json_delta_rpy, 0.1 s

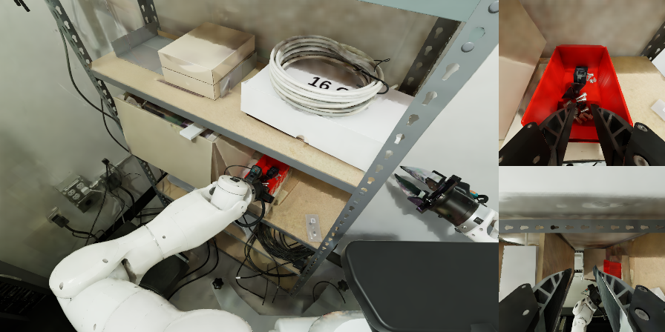R 403 -243 271, 75 67 0, 0 0 -100, 34. L 488 122 84, 60 -39 -70, -54 -84 1, 24. Camera 21 159 800, 61 1 -79, 1 -100 0

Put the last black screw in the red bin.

{"right": {"grip": 0.45}, "left": {"position": {"x": -8.7, "y": 7.3, "z": 16.2}, "rotation": {"roll": -0.5, "pitch": -1.4, "yaw": 0.9}, "grip": 0.32}}
